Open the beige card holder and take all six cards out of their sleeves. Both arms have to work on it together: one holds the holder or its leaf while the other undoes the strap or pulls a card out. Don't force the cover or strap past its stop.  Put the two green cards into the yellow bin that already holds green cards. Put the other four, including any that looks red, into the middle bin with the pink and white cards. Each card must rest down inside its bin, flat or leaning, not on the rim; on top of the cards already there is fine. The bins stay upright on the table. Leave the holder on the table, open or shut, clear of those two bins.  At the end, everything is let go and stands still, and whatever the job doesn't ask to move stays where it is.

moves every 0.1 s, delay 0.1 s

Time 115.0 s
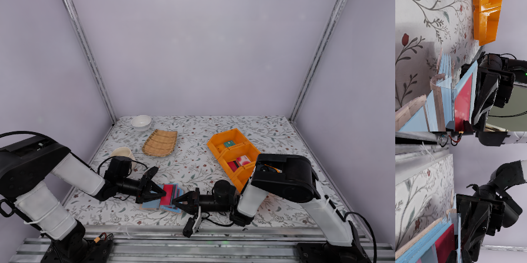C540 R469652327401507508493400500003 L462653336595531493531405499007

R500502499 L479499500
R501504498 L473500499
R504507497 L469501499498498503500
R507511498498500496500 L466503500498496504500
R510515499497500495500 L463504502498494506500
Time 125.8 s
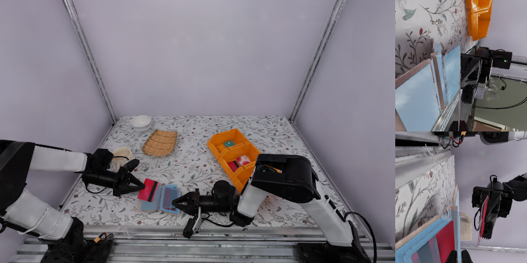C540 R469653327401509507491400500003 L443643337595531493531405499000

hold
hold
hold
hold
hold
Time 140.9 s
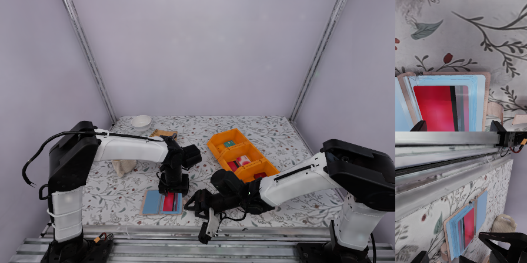C540 R485654320420559506441419504056 L469660340496600499600504496058

L496509505501496497500
L497509504500497498500
L498508503
L498506502
L497509501
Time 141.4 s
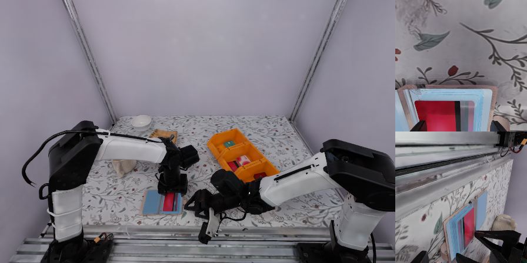C540 R485654320420559506441419504056 L469663341498600500600502498058

L496511500
L496511499
L496508499
L497505500
L496505499500499500494
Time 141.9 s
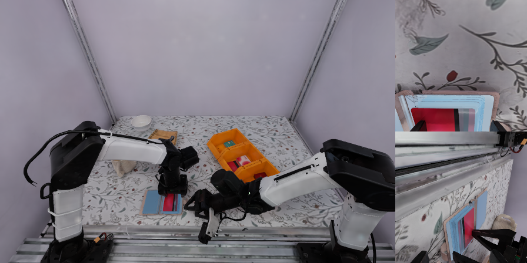C540 R485654320420559506441419504056 L469664341498600500600502498058

L496505499500499500494
L496505499499499500489
L498504499499499499489
L499504499499499499489
L500504499500499499489
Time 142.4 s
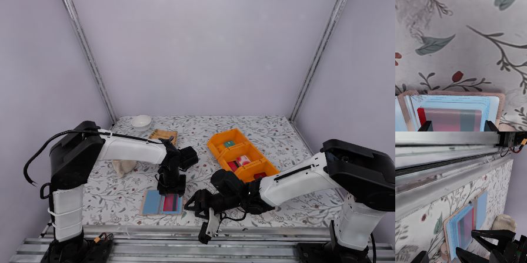C540 R485654320420559506441419504056 L468664341497600499600503498045

L499504499500499499489
L499505499500499499494
L498505498499499500494
L496505498499499501494
L496505498499499501504
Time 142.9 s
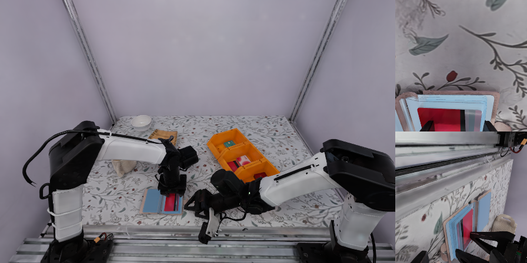C540 R485654320420559506441419504056 L469664341499600499600501498044

L495505498
L496505498
L496505498
L495505498
L495505498
L495505498
L495505498
L495505498
L495505498
L495505498
L495505498
R500500500500500500495 L496498499499499494507
R500500500501500500495 L496491500499499486500
L496488500499499479500
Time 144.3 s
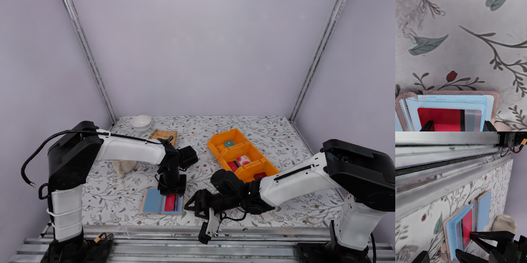C540 R485654320420559506441419504052 L469664341505600500600495498043

L498486500499500475500
R493497505500500497500 L499485498499501474500
R486493510500499495500 L501484497500502474500
R475488517500497491500 L502482497500502473500
R473489520499497488500 L504481498501503473500
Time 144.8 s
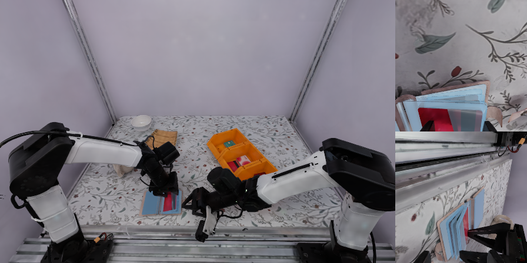C540 R480650322420560506441420502052 L466662341534594499594466502043

R484499515498497487500 L506483498501503478500
R493506512497497485500 L507482498501503477500
R499512510496498484500 L508482498502504476500
R501511508497498487500 L508483498501504479500
R504509505497499491500 L508482497502504477500
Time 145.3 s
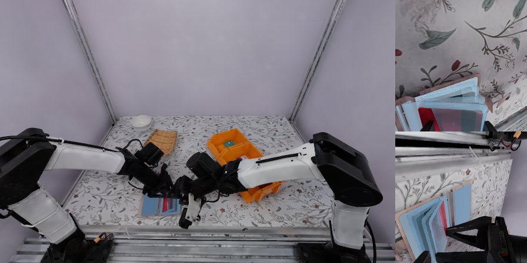C540 R469646328426567503433426499052 L464660341555584500584445504043

R510510501497499493500 L508482497501504475500
R510510501497500495500 L509482497502504478500
R507506502498500497500 L510483497501505484500
R502508503 L511485497501505490500
R498511503 L510486498502504492500
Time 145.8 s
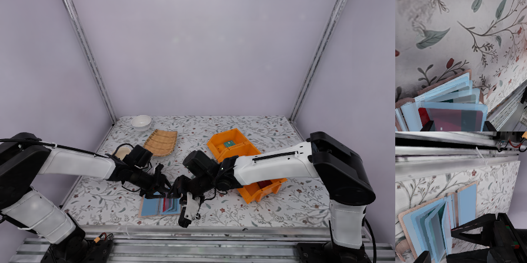C540 R471648328429570502430429500052 L464659341568574499574433505043

R497510501 L510487499502504493500
R494508500 L509487499502504494500
R493504500 L508487500502503494500
R490502500 L506489502503502496500
R490503500 L505490503503501497500
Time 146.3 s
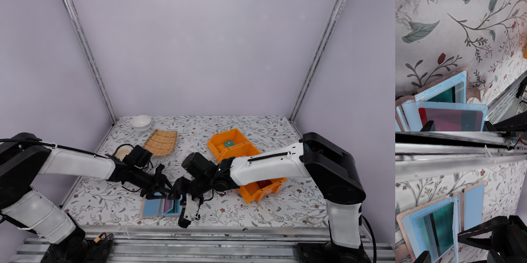C540 R470652329431572501428431501052 L465658339571571497571429504043

R490503500 L503493503503501498500
R489502501 L502495503
R490500501 L502498503
R491497500 L501498503
R493496499 L501498503
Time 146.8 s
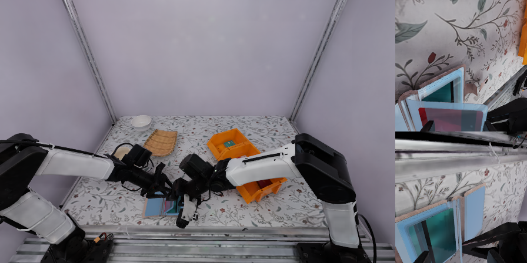C540 R469655329432573501427432501052 L466656340572569498570428502043

R494495499 L501498503
R494495499 L501499502
R494495499 L501499502
R495495499
R496497499
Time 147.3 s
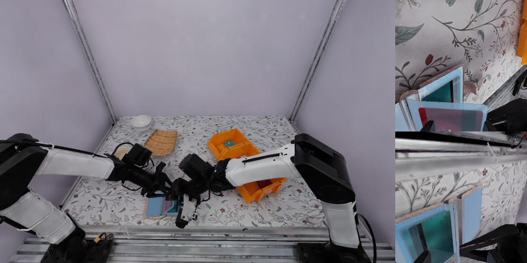C540 R468654329430572501428430501052 L466656340572569498569428501043

R498498500
hold
hold
hold
hold
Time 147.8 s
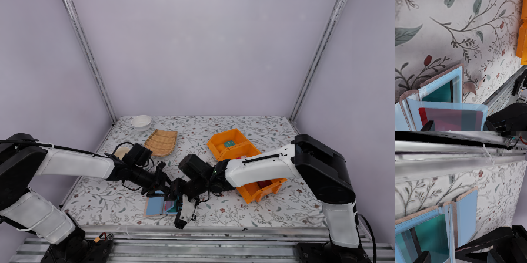C540 R467653329430571501429430500052 L466656340572569498569428501043

hold
R500500501500501499494 L499501500500499501504
R500500501500500499494
R500500500500500499489
R502502499499500499489
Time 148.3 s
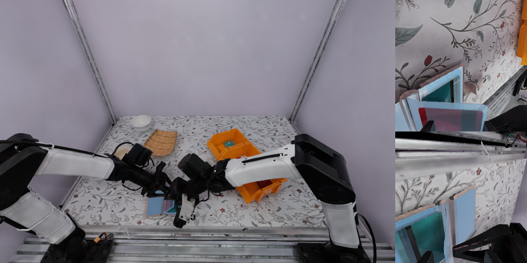C540 R466652329429570502430429501044 L466656340572569498569428501043

R504505499499500498489
R504505499499500498489
R503505499499500498489
R503504499499500499489
R502503499500500499489
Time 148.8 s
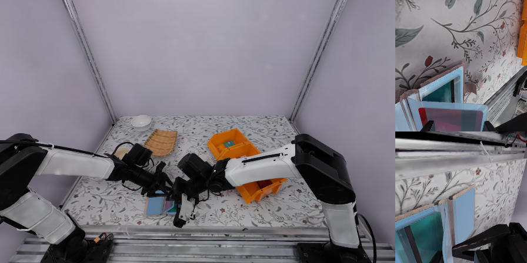C540 R467653329430571502429430501024 L466656340572570499570428501043

R502502499500500500489
R501501500500500500489
R499500499500499501491
R498499499500499502493
R497497500500499503495
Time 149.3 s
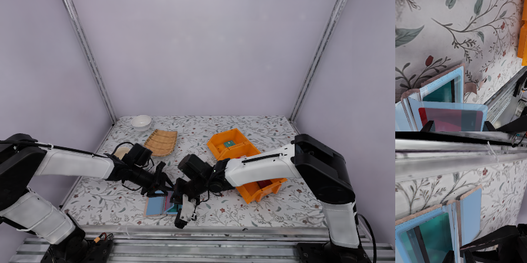C540 R468655329432573502427432502004 L466656340571570499570429501043

R496495500500499503500
R496495500
R497496500
R497496500500499502504
R497496500 L501500500500500499514
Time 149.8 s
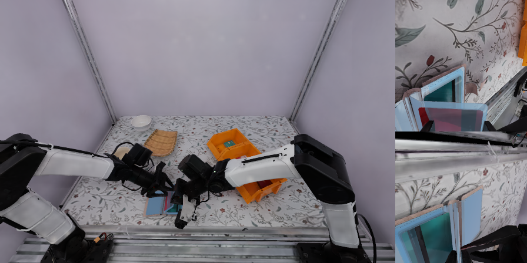C540 R468654329431573502427431502003 L466656340571570499570429501043

R497496500 L501500500500500499513
R497496499 L500501500500501499511
R498496500 L499502498
R498496499 L499502498
R498496500 L499503497
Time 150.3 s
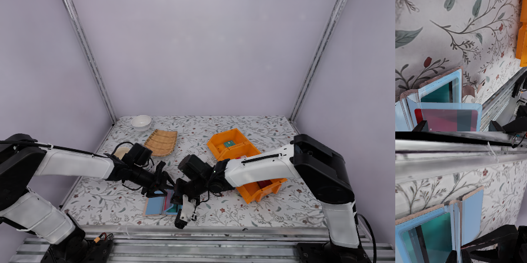C540 R468655329431573501427431502003 L466655341572569499569428502055

R498496500 L492496497
R498496500 L484490496
R499496500501500508500 L480488493499502493500
R501498500501501514500 L477488492499503487500
R506502499501503517500 L476493487498505482494
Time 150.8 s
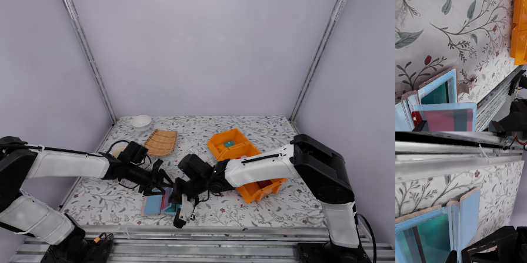C540 R466654328426567500433426500003 L462652341576565501565424502055

R506497499501504520500 L479494486498506477494
R502487501501504523500 L484490487500507474489
R501484502500504524500 L488486488502508473489
R499482505500504519500 L494485491504508479489
R499484507501505520500 L499490492503507483489
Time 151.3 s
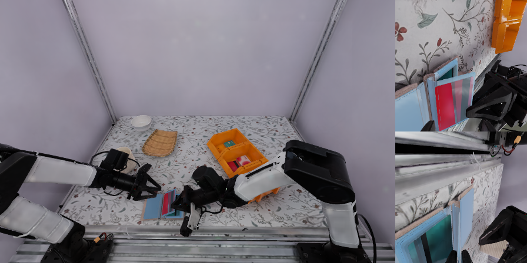C540 R468656325412548500452412500003 L454651338590544497544410504039

R500489507500505521500 L501496492502506485489
R503497506500506518500 L503502492500504489489
R504504507499506514500 L504505495500503493489
R503501508499506512500 L506503498500502496492
R503497508499505511500 L507503499
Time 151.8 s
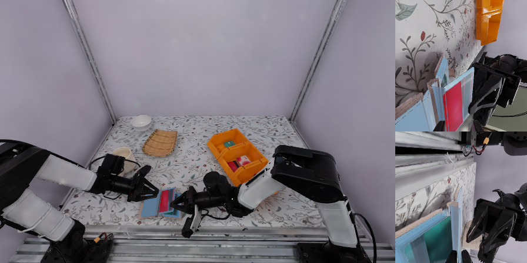C540 R468653325404528502472404499003 L455651337594533495533406499020

R503499508499505510500 L507506497
R505502507498506512500 L505506495497501499500
R506504507498506516500 L503505496496500500500
R506503507498506513500 L501504497496500500500
R505501508498506508500 L501504496496500501500
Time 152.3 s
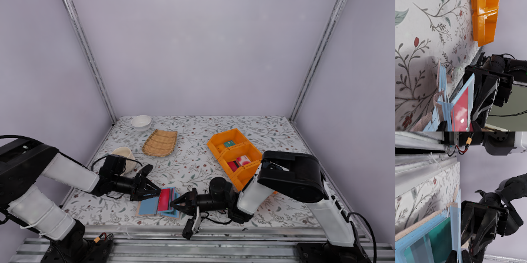C540 R468653325401512502488401499003 L456651337595531495531405497020

R504496508499506504500 L500505496496500501500
R503496509499506502500 L500505495496500501500
R503500509498506500500 L500506496496500501500
R503500509499506500500 L499505496497500501500
R502500508499505500500 L499504497
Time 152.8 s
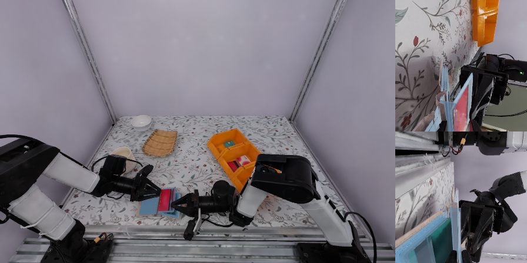C540 R469653324400508502492400500003 L457652337595531494531405499020

R501499508500505500500 L499502498
R501499507500504500500
R500499505
R500499503
R500499502
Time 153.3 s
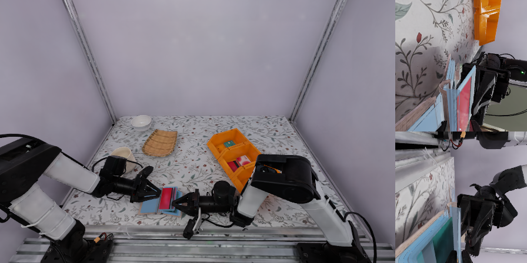C540 R469653326401508506492400501003 L457652336595531494531405500020

hold
hold
hold
L504501501
L509501501
L512502501
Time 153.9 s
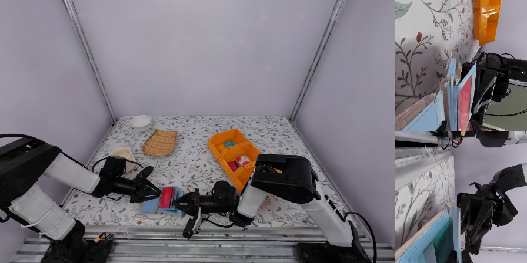C540 R469653327401509507492400501003 L457652335595531493531405500020

L512503503
L511503506
R499498498 L511503507502498501500
R499498498 L508502507502498501500
R499497498 L505501507502497501500
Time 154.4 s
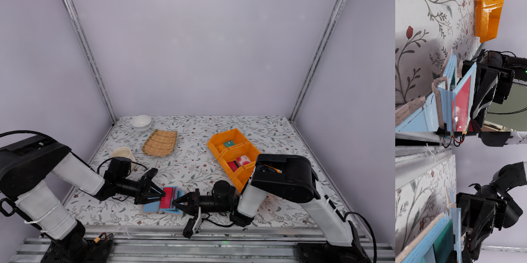C540 R469654327401510507490400501003 L461654334594531491532405501020

R499496498 L503500508502497500500
R499496498 L502500508502497500500
R499496498 L502500507502498500494
R499496498 L501500506503498501494
R499497499 L501499505502498501490
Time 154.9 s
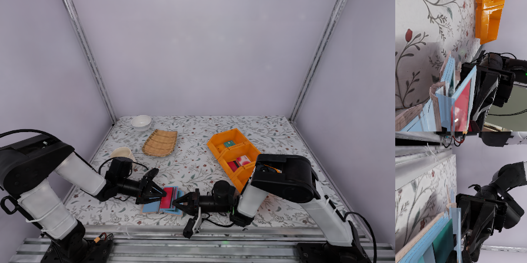C540 R469653327401510507490400501003 L462654335595532492532405502014

R499497499 L501499504502499500492
R499497500 L501498503502499500493
R499498500 L501498503501500500495
L500499502501500500495
L500500501500500500495
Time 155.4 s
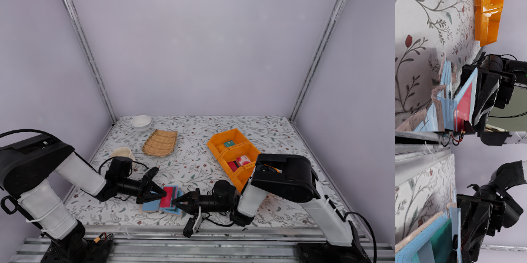C540 R469653327401509508491400501003 L462654336595532494532405500007

L498500501500500500504
L495500501
L490500502
L485499501
L479498500
R501501499 L474499499
R504505498 L470501498498499502500
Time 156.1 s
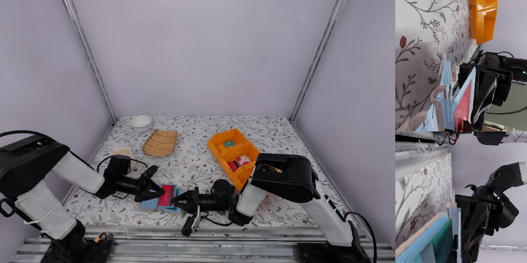C540 R467650328400506507494400499003 L460651336595528490528404498006

R506510497498500497500 L466503500498497504500
R509514499497500496500 L463504503497495505500
R512517500497500495500 L460505505497493506500
R513519500497501494500 L467507503497494505504
R508513500497500496500 L479497494499501502504
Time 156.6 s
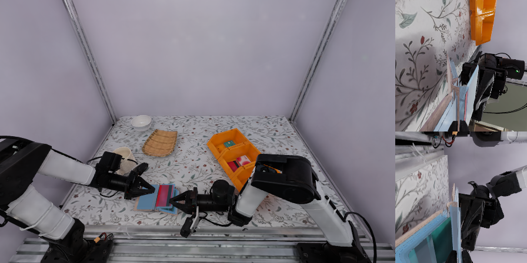C540 R468650327400506507494400499003 L448651340595532497532405502000

R504509500498500497500 L486489490500504500500
R502507500 L488479493501503498500
R501505500 L500500500500500500500
R501505500 L500500500
R500505500 L501503501
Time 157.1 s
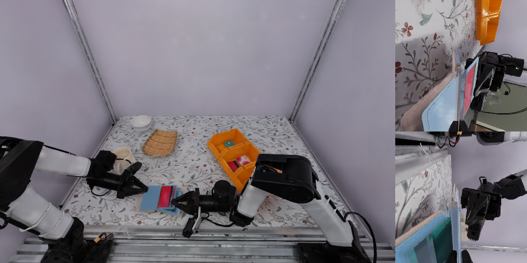C540 R469651327400507507493400499003 L445650339593535495535406501000

R500505500
R500504500 L500498500
R500504500 L500497500
R500504500 L500497500
R500504500 L500497499
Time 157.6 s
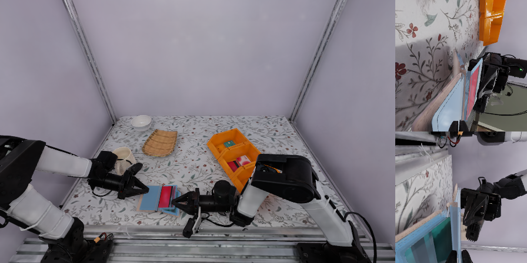C540 R469652327401507507493400499003 L445650339593536495536407502000

R500503500 L500496500
L500496500
L501496500
L501496500
L501496500
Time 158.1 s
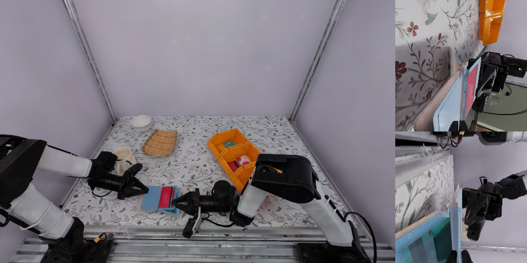C540 R469652327401508507492400500003 L445650338594535494535406502000

L500498501
L500499501
hold
hold
hold
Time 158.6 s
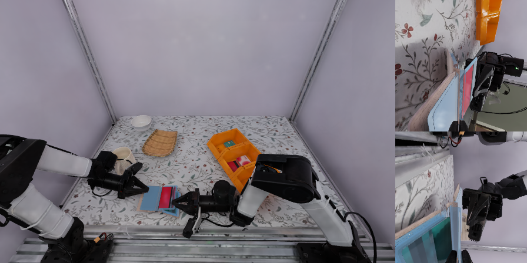C540 R469652327401508507492400500003 L445649339594534494534406501000

L500501499500500501520
L500501499499500501520
L500500499500500501515
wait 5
L497499500
L494498501
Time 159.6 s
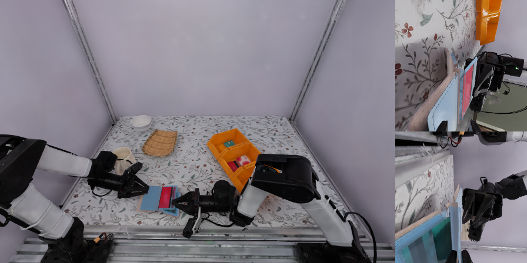C540 R469652327401508507492400500003 L445649338594534494534406502019

L494498501
L492497502
L491498500
L492499499
L495500499
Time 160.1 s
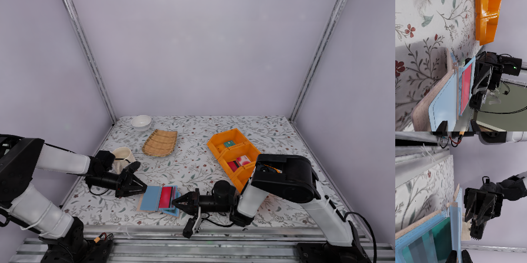C540 R469652327401508507492400500003 L443648339594534495534406501019

L498502498
L499503498
L499502500
L499502500
L499502500
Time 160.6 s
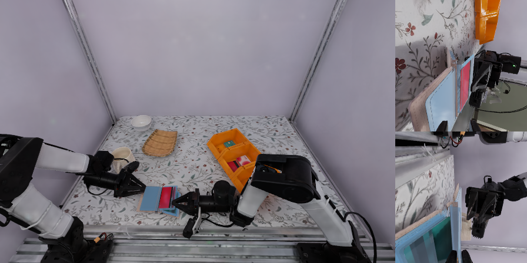C540 R469653327401508507492400500003 L442648339594534494534406500019

L499502501
hold
hold
hold
hold
